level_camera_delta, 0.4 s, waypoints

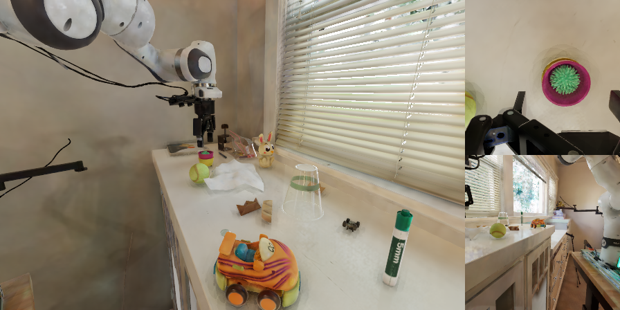R -102 197 826, -1 100 -2, 28 2 96, 88. Camera 281, 0 28 96, 100 1 0

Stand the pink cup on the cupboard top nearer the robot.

R497536504501500499500
